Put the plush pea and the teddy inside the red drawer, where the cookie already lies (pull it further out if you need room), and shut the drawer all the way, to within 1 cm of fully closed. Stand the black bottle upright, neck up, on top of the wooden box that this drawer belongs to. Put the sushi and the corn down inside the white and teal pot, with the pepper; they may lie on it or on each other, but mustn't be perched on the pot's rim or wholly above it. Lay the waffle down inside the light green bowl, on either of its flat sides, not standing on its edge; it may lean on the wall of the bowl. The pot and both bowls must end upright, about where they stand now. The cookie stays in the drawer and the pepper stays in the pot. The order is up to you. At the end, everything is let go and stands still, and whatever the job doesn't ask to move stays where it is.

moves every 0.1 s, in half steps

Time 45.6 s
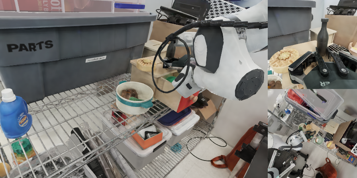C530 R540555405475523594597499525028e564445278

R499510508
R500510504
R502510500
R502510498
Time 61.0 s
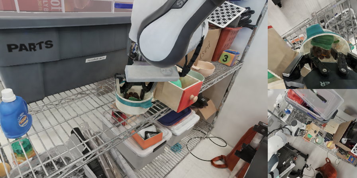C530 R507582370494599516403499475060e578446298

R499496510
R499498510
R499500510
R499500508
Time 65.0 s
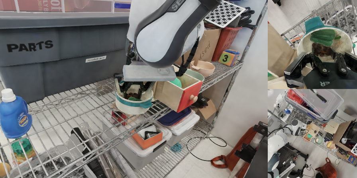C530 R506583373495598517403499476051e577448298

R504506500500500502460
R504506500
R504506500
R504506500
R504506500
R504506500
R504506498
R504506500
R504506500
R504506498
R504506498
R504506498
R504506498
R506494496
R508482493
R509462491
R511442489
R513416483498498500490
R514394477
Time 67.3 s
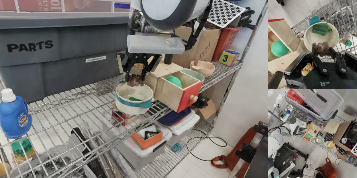C530 R508562373495598518403500474051e583434294

R603384486492476497490
R612418497492476499490
R608446502492478499490
R604470496492476501490
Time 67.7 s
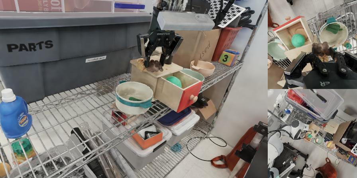C530 R524552377496599515406502465051e593425293

R598482490492476501490
R593486487492476501490
R589492485494476502490
R587498483494476504490
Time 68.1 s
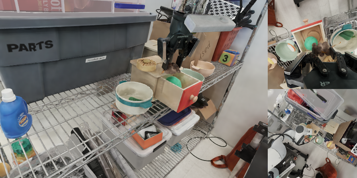C530 R539554379498599511410503456051e599422295

R579502480496478504490
R565502479498480506490
R550500478498484506490
R526502478500488506490
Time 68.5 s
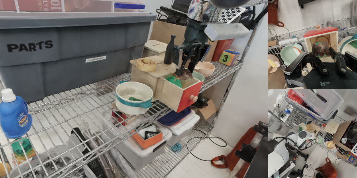C530 R550558379498600509414503449051e603422297

R509508481500492506490
R495518484502494506490
R489532489502494506490
R487542491502494506490
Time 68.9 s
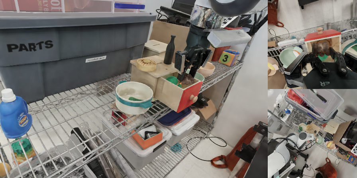C530 R551563378498600508415502448051e603423298

R489542493502494506490
R490530497502496506490
R490520501502496506490
R488510503504496506490
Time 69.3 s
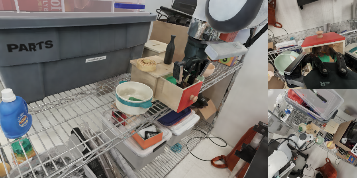C530 R551570376497600507415501448051e602426301

R488506505504496506490
R490506505504496504490
R490500507504496504490
R490500507504496504490
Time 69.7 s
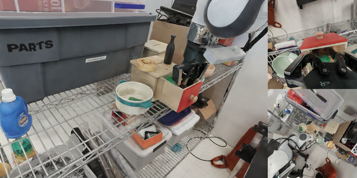C530 R551572376497600507415501448051e601428302

R492502505504496504490
R492504505504496504490
R492500505504496504490
R492496507504496504490
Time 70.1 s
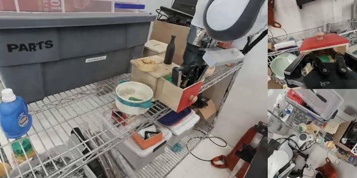C530 R551574376496600507415501448051e601429303

R492494505504496504490
R494494504504496504490
R494494504504496504490
R494494504504496504490
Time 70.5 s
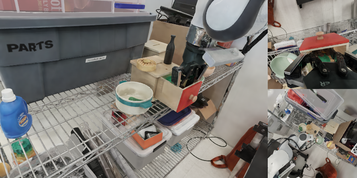C530 R550574377496600508415501447051e601429303

R496494502502496502514
R498494498502498502507
R500496498500500502507
R500496496
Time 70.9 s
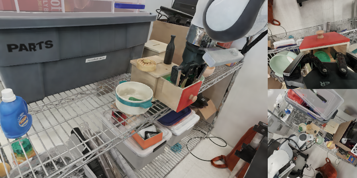C530 R550574377495599509416500446058e601429303

R502496494
R502496496
R502496496
R500494496
R500494496
R500494498
R500494498
R502494498
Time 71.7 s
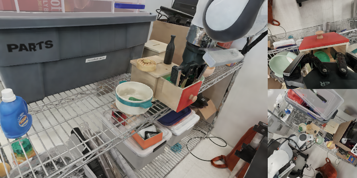C530 R550573377494599509416500446058e601429303

R502496498
hold
hold
hold
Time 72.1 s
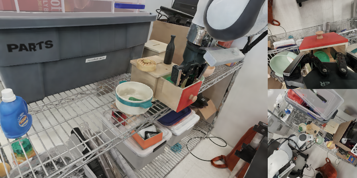C530 R550573377494599509416500446058e601428302

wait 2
R500484500
R500468500
R500432500
R502402498
R516386479500494498500
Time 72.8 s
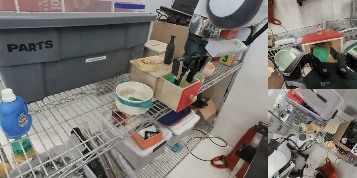C530 R550565378494599510415500447058e603424299

R531384459500490500500
R551418434498484500500
R566452417498482500500
R575480410498480500500
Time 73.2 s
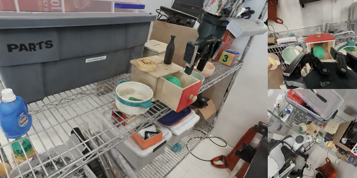C530 R555553371494599510419501441058e609414290

R557494433500484502500
R550516442502486504500
R544532448502486506500
R539538455502486504500
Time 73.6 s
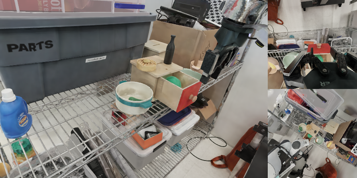C530 R563555361493599509424501436058e612410286

R526558472502490504500
R511572489502494504500
R498572504502496504500
R491588515502496502460
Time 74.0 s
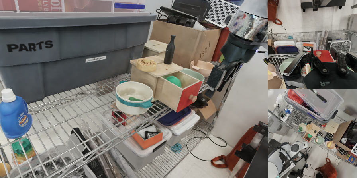C530 R567563357492599509425500434056e612412289

R488600523502496502460
R486584525502496502460
R482576527502496500463
R480568530502496500473
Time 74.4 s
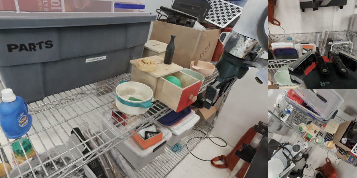C530 R567574357491599509425499434021e609418296

R480548530502496500482
R482534525504496502492
R486522523
R488516521
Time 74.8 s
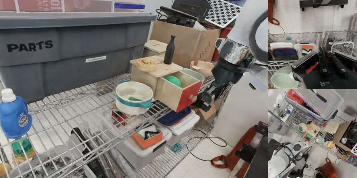C530 R566577358491599509425499434008e607421299

R478512530
R467512541
R454514556
R445516562
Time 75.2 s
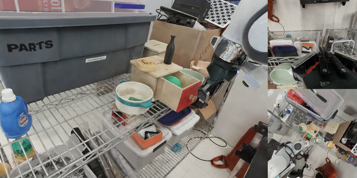C530 R562577363490599511426500433008e606423300

R441518567
R437518569
R437518571
R439518567
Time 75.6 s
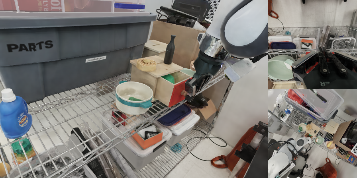C530 R555577371490599511427500431008e603427303

R450518556
R456518548
R463516541496506498500
R468514533496506498500
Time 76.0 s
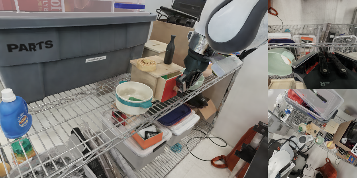C530 R550578377490599511428500431008e601431305

R472512528498506498500
R474510526
R478510524
R478510522
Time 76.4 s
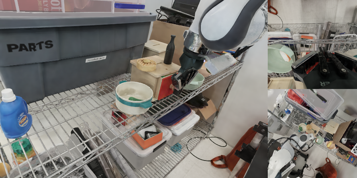C530 R547578380490599511427501431008e600433306

R478508522
R479508520
R483508517
R487510513
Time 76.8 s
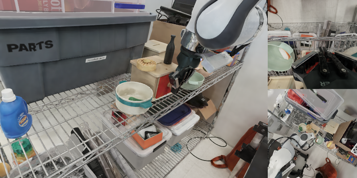C530 R545578382490599511427501431008e599434306

R491510509
R492510507496504500500
R492510507496504498500
R492508507496504498500
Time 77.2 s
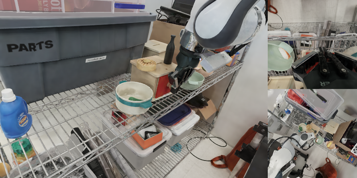C530 R545578382491599511427501431008e599435306

R492508505
R492506505
R494504500
hold
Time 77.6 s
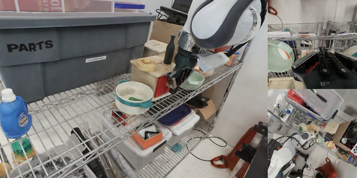C530 R544579383491599510426500433008e599436307

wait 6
R504498500
R504498500
R504498500
R504498500
R504498500
R504498500
R504498500
R504498500
R504498500
R511488491
R519476485
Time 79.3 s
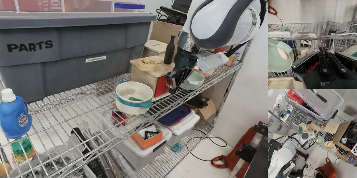C530 R544579383491599510426500432008e599436307

R549458486494498502500
R575440490488494503500
R591442509484490505500
R593448529483488507500
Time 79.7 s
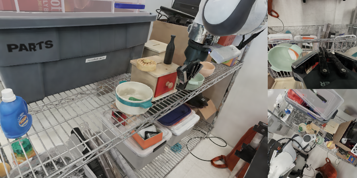C530 R554572384491599505427497432008e606431307

R581460538483486507500
R562474549481486510530
R541482561479484512530
R527488570477484514527
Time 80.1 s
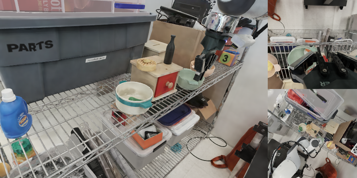C530 R568566391490599495430490429024e616430309

R506502580479484514518
R492514579481486514509
R477524572485488513500
R471528562487490513500
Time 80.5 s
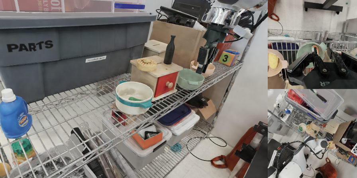C530 R572564400489598486434482427038e619437315

R468528553489490513500
R471524544491492513500
R471520538493494513500
R473518534493494513500
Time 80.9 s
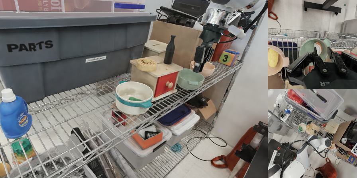C530 R571566406488598482436479426038e618444319

R472518530493494513500
R472518528493494513500
R472518528495494512500
R472518522495494512500
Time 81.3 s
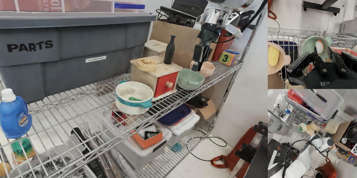C530 R571566409487597480437476426038e618449321

R473516516497496510500
R475516512497496510500
R477514508499496510500
R476514506499496510500
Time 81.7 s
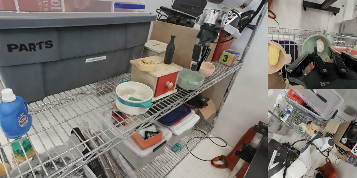C530 R570566410486597479437475426038e618451322

R476514504499496510500
R480512504499496508500
R488510503
R494506502
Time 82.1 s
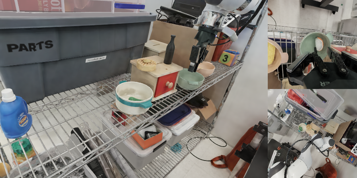C530 R568568410483596478440472425038e618454322

hold
hold
R500496498
R500496498
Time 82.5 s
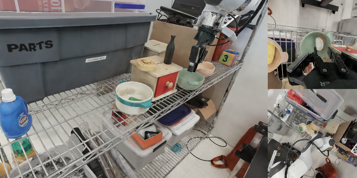C530 R568568411482596478440472425038e617454322

R500498496
R502498496
hold
R502498498
R502498498
R504498498
R504498498
R504498498
R504498498
R504498498
R504498498
R504498498
R502498498
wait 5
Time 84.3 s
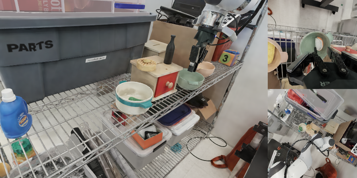C530 R568568410483596478440472425038e617454322

hold
R498510500500496500500
R496520498502490500500
R492538497502484500500
R492554497502480500500
R492564499504482500500
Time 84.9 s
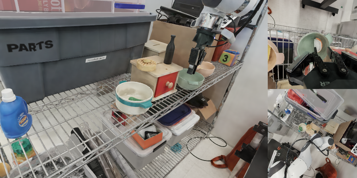C530 R567571408484596476444471422038e616455322

R492566501504488500500
R495554510506492502500
R495548514506494502500
R495542516506494502500
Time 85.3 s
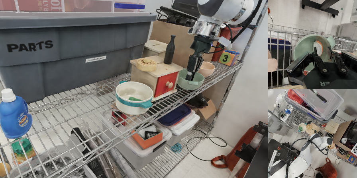C530 R566577406485596475445471422038e615458323

R495538516506494502500
R495536516506494502500
R495536516508494501500
R495536516508494501500
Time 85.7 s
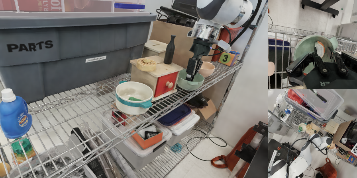C530 R566579405485596475445471421038e615459323

R495536514508494501500
R497534512506494502500
R497530512506494502500
R497524514506494502500
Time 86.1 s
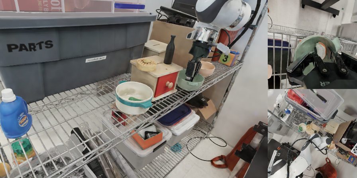C530 R566582405485596475446471421038e615460324

R497522514506494502500
R497520516506496502500
R497518516506496502500
R497518516506496502500
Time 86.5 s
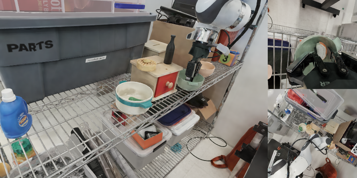C530 R566582405485596476446471421038e615460324

R497518514506496502462
R497512510504496500462
R497506508502498500465
R496504506502500500469
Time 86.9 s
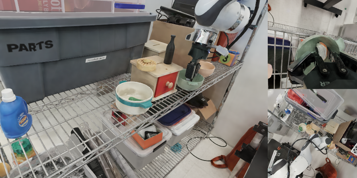C530 R566584406486596477447473419031e615461324

R496504504500500502469
R498504502500500502469
R498504500
hold
